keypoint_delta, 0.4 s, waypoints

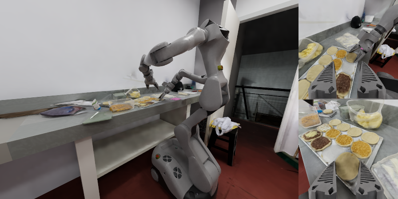R 125 280 1255, -61 79 2, 2 -1 100, 94. L 42 137 1134, 25 64 72, 95 -1 -32, 104. Camera 300, 0 22 98, 100 0 0

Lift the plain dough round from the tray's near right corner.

R498500491491499516509501506 L500500500505499499496500501
